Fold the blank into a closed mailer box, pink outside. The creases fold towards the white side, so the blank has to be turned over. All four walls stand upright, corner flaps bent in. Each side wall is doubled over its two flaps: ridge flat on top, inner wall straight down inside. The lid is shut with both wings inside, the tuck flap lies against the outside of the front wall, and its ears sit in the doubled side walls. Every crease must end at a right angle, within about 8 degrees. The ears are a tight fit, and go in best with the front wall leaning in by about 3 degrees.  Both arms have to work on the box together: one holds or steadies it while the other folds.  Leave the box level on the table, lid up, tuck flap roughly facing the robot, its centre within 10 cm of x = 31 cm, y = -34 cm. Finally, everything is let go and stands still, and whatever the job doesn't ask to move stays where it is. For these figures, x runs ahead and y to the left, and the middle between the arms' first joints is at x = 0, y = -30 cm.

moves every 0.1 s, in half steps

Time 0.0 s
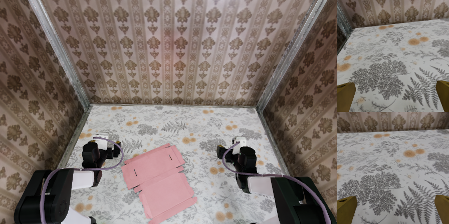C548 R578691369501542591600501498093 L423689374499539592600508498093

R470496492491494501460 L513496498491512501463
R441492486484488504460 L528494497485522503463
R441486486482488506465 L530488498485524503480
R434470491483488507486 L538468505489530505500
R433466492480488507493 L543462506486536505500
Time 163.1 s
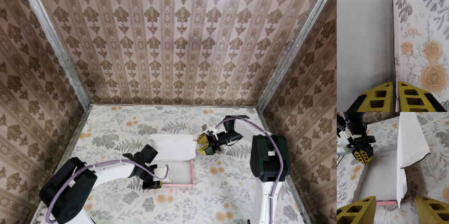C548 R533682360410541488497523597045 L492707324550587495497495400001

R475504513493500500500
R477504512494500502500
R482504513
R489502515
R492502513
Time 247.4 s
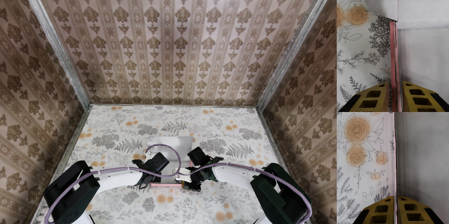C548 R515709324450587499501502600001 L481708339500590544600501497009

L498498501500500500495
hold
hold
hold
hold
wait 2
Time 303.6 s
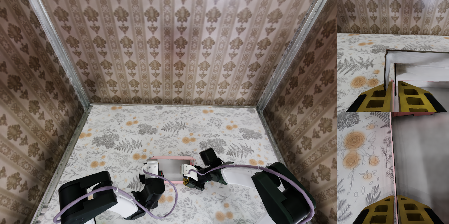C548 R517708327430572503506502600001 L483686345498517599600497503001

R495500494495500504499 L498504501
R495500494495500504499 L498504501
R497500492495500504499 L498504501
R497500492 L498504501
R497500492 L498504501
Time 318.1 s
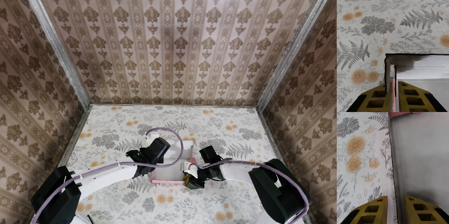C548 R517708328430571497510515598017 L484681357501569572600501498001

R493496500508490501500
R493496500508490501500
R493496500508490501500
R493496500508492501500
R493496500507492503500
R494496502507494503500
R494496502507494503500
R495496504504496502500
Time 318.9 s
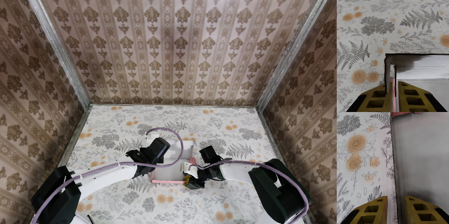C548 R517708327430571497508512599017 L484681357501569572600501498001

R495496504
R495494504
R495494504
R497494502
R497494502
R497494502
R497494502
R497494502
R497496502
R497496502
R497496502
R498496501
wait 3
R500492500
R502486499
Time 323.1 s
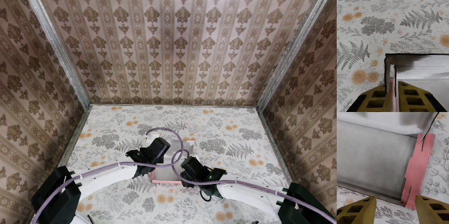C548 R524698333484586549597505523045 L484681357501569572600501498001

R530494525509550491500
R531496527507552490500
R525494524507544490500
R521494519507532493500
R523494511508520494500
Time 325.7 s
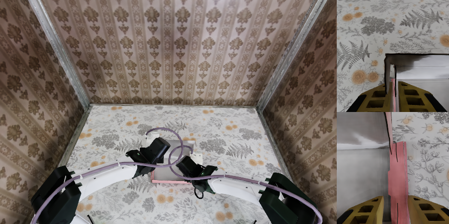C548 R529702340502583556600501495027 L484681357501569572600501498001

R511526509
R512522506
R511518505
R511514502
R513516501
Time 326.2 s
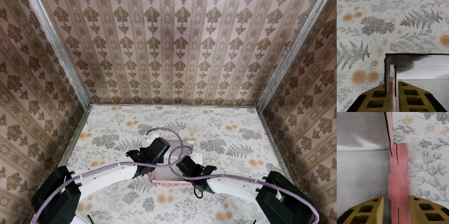C548 R529703341502582557600501495027 L484681357501569572600501498001

R513516501
R513516501
R510514500
R504508499
hold
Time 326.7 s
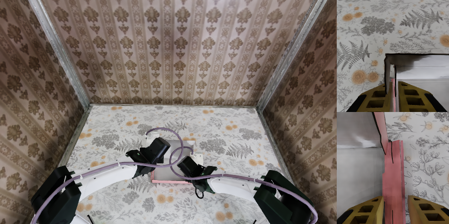C548 R530705341503583556600499496027 L484681357501569572600501498001

hold
hold
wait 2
R500504497
R502508499
R502512499
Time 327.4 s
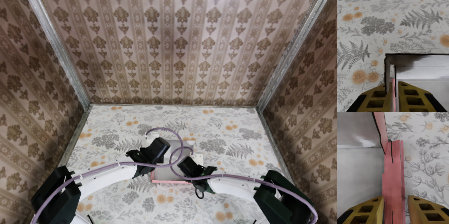C548 R531706341503583556600499496027 L484681357501569572600501498001

R500512500
R496508501501498502495
R493506500501498502495
R494506499500498500495
R496508498
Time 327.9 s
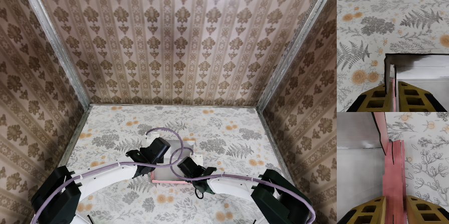C548 R530707342502582557600500496021 L484681357501569572600501498001

R496510495
R496512495
R498512494499500498495
R498514494499500498495
R500514493499500498495
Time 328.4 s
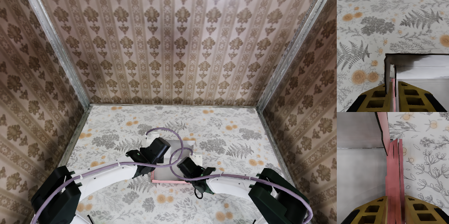C548 R530708342502582557600500496016 L484681357501569572600501498001

R501516492
R501512492
R503510493
R503506493
R503506493
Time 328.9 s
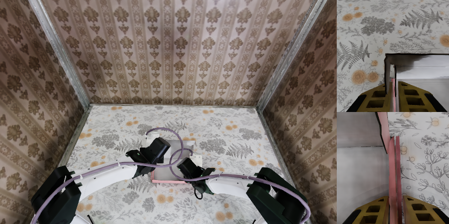C548 R530709342502582557600500496014 L484681357501569572600501498001

R503506493
R503504493
R503504493
R501504494
R501504494
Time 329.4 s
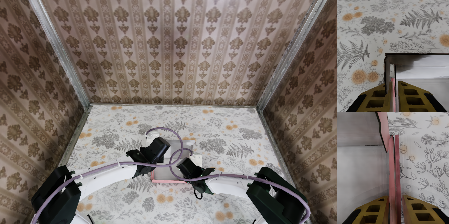C548 R530709342502582557600500496014 L484681357501569572600501498001

R502502496
hold
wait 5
R502498499499500498495
R499496498499500498495
R499496498499500498495
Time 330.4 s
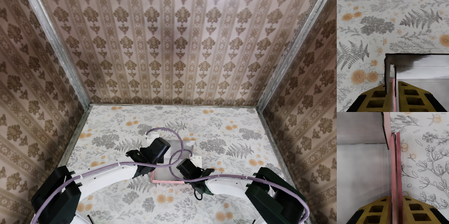C548 R530710341502582557600500496009 L484681357501569572600501498001

R498496501
R500496503
R497496502
R497496502
R498496504
R498496504
R497496502
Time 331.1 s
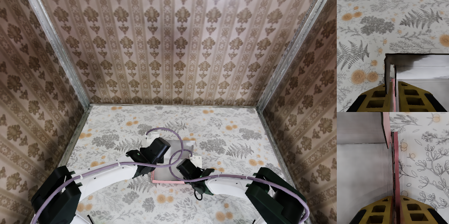C548 R530710341503582557600499496006 L484681357501569572600501498001

R497496502
R498496504
R498496504
R498498504
R498498504
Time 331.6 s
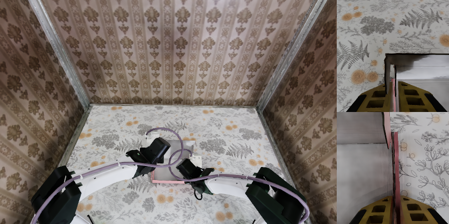C548 R530709341503583556600499496006 L484681357501569572600501498001

R498498504
R498498504
R497498502
hold
R498498501501500502516
R500498503501500502516
R498498501501500502510
hold
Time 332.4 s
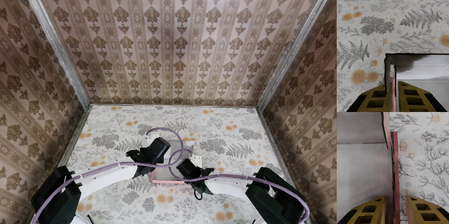C548 R530709341503583556600499496021 L484681357501569572600501498001

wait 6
R498470487504500502500
R499442471506500501500
R499412464520500500500
R501394464532502499500
R508394480539504496500
R520402493541506492500
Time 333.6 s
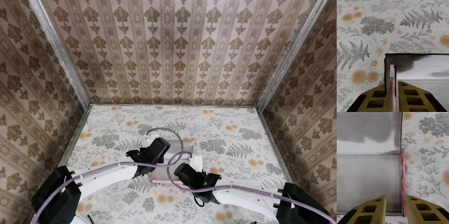C548 R526692337499572569600502499021 L484681357501569572600501498001

R525408511543508491500
R526406523545508490500
R521434519533504491500
R512460513523502494500
R505478506513500498500
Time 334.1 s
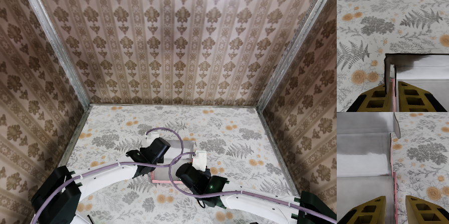C548 R529680339505558581600499495021 L484681357501569572600501498001

R501488502509498499500
R500490500507498500500
R497492500506498501500
R499494498
R502496499
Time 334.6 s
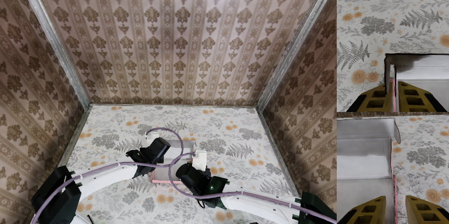C548 R529678340504555583600499495021 L484681357501569572600501498001

hold
hold
hold
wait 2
R503490515513492498506
R507476530526486499506
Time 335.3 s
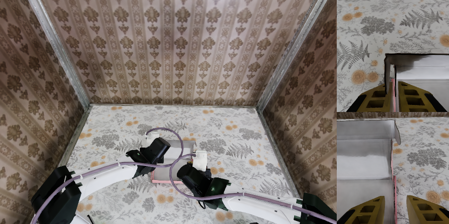C548 R529678340503554584600499497024 L484681357501569572600501498001

R509462543539482499500
R504444556548480502500
R492442557545480504500
R483446552540480508500
R475450548534478510500
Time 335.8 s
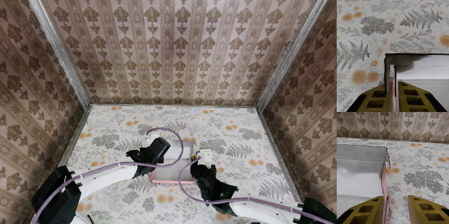C548 R534673347497533594600495505027 L484681357501569572600501498001

R474462543531476509500
R473476541522478506500
R471484535516478506500
R469482532512480506500
R472488523507482507500
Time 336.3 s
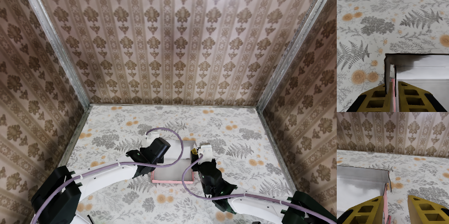C548 R533670353491522597599496510027 L484681357501569572600501498001

R475494520505484504500
R475496520504486505500
R478498524504486505500
R477496526504486505500
R476494522504486505500
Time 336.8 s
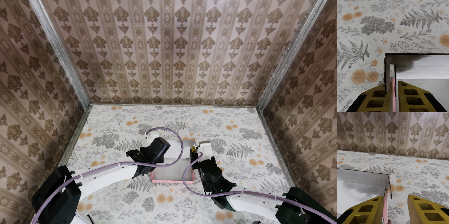C548 R533671355489520597599495513027 L484681357501569572600501498001

R476490518504488505500
R475488513504488505500
R478490514502490506500
R478490514502490506500
R478490514502490506500
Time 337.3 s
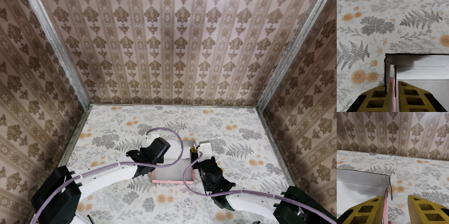C548 R532671356487520597599495514027 L484681357501569572600501498001

R479488512502492506500
R484486509504494505500
R489486505504496505500
R497494502
hold
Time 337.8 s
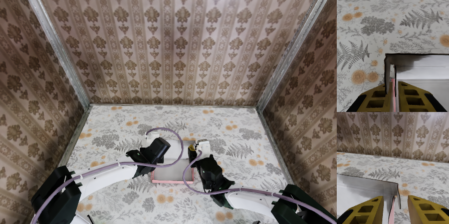C548 R529669357483519597598497518027 L484681357501569572600501498001

hold
hold
hold
R504500499500498500487
R506500498500496500487
R506500498500498500478
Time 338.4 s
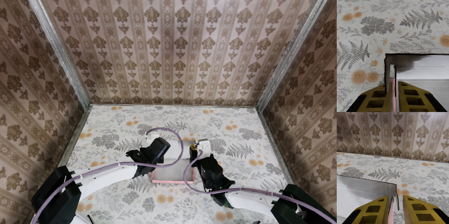C548 R530669358483519597598498518009 L484681357501569572600501498001

R502500496500498500485
R501500494
R501500494
R501500494
R501500494
R501500494
R501500494
R501500494
R501500494
R502500496
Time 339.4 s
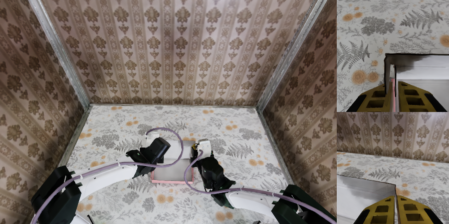C548 R530669358482519597598498519000 L484681357501569572600501498001

hold
hold
R502500499500510500500
R500500500500520500500
R501500502500530503500
R501500504500538503500
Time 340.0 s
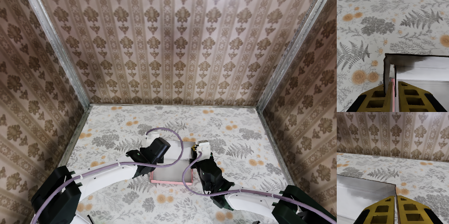C548 R530669356487518597599498514000 L484681357501569572600501498001

R503500510500538503500
R504500512500536503500
R503500510498526501500
R503500510498520501500
R503500510500514500500
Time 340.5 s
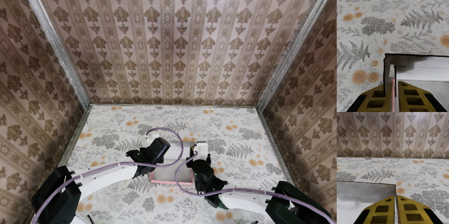C548 R530669356498518598600499503000 L484681357500569572600501498001

R503500510500514500500
R503500510500512500500
R503500510500512500500
R503500508500510500500
R504500505499508498500
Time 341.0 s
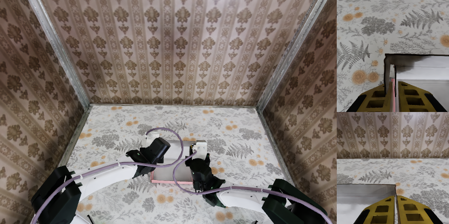C548 R530669357502518598600499499000 L484681357500569572600501498001

R504500502
hold
hold
hold
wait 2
R503500500500500500520
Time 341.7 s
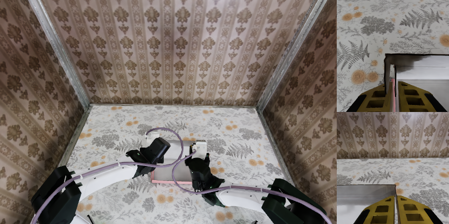C548 R530669358503518598600499497003 L484681357501569572600501498001

R503500500500500500520
R500500500500498500514
R496502498
R496504498
R496504498
R496504498
R493504497
R493504497
R496502498
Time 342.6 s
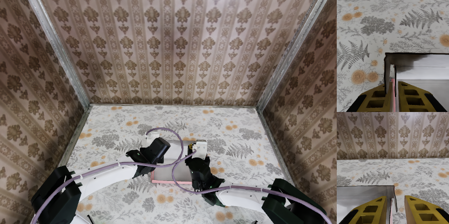C548 R530669358504518598600499496019 L484681357501569572600501498001

hold
hold
hold
hold
hold
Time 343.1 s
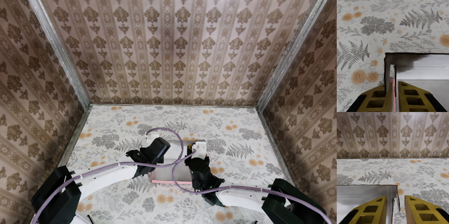C548 R529669358502518598600499498019 L484681357501569572600501498001

hold
hold
hold
hold
hold
hold
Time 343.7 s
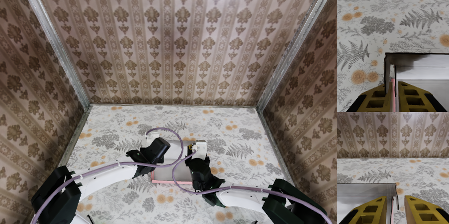C548 R530669357502518598600499498019 L484681357501569572600501498001

hold
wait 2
R498500484
R499500468
R502500454
R503500449
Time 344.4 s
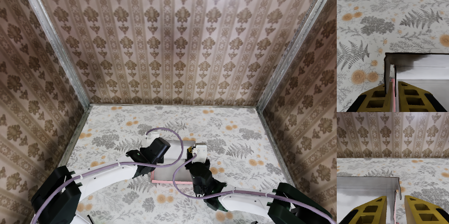C548 R528668353499517599600500501019 L484681357501569572600501498001

R508506435491508501500
R510514421482510503500
R515520425478510501500
R515538425474512499481
R511554426470512497481
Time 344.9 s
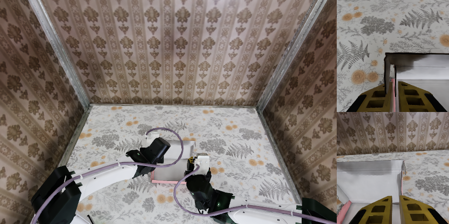C548 R526668338494524597600507504003 L484681357501569572600501498001

R507548438474512494494
R499546447477512499500 L499500496504500499499
R495548452478514501500 L498502494507498500499
R491548457481514501500 L497502492510498500499
R485560459480512497500 L498502484517498500499
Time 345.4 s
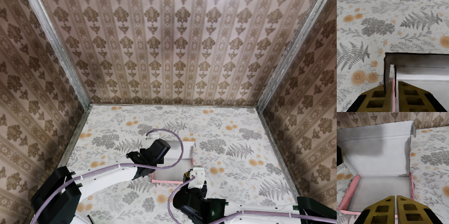C548 R521676328492538592599511504000 L484682357500568574600501499001

R483566463480512500500 L498502480522498499499
R482560468482512498500 L498502480522498499499
R476564470480510500500 L499502481526498499499
R469568473480506502500 L497504482529498499499
R474562477481504501500 L497504482526498499499
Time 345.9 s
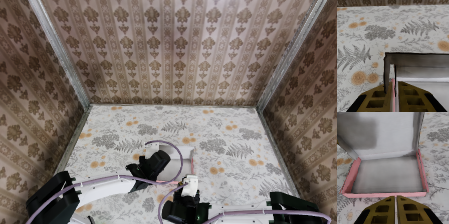C548 R515690321493549587599515500000 L484683353500554584600500500001

R472570485483504500500 L498504484526498499499
R465570493484504502500 L497504485526500499499
R459570498487504502500 L496504484527500500499
R463558510491504504500 L497504485526500499499
R470542519496504505500 L498504487526500499499
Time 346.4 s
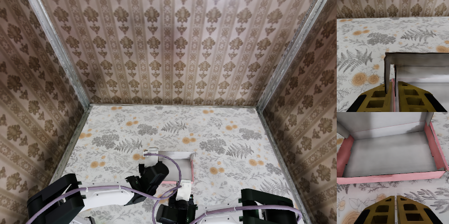C548 R510702319493557582599514499000 L483684349500542591600500500001

R477524519501504504500 L500502493519498499499
R486512515 L503500500513498498499
R493506510 L504498505506500498499
R496506508501502494500 L505498504
R500508507500502493500 L505498504
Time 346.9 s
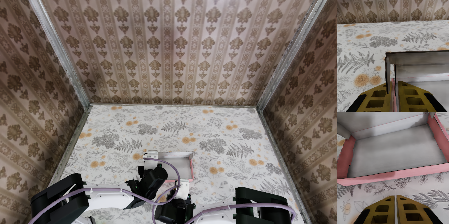C548 R507704321490557582598520498000 L483684348499536593600502500001

R500508507500502490500 L507498503504500495499
R502508506500502490500 L507498503504500495499
R505506504500502493500 L507498503503500493499
R511506502500502493500 L506498501
R513504501500502493500 L506496501
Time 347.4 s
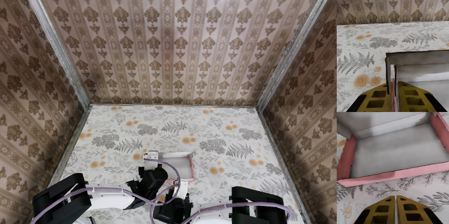C548 R506705322491557582598519498000 L483685348499535594600502500001

R510504500500502493500 L506496501
R507502500 L506496501
R504500499 L506496501
L503496500
L503496500
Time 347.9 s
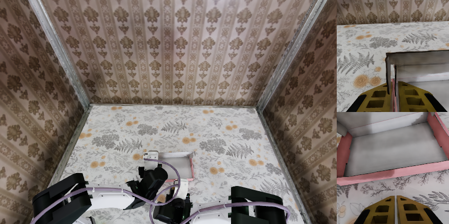C548 R507706322493558581599516497000 L483685348499535594600502500001

L503496500
L504496502
R498496501 L504496502
L503496500
L503498500
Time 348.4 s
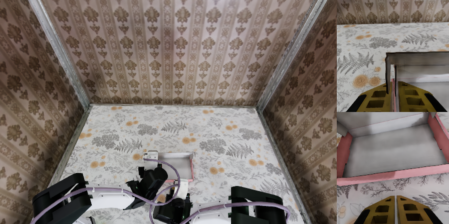C548 R508705322493557582599516497000 L483685348499534594600501501001

L503498500
L503498500
hold
hold
hold
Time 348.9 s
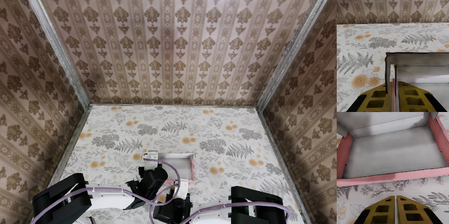C548 R508705322493557582599516497000 L483685348500534594600500500001

hold
hold
hold
L500498500500500500517
L500498500500500500517
L500498500500500500513
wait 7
R507502503501496502500 L501494487
R514502505500492503500 L500488473
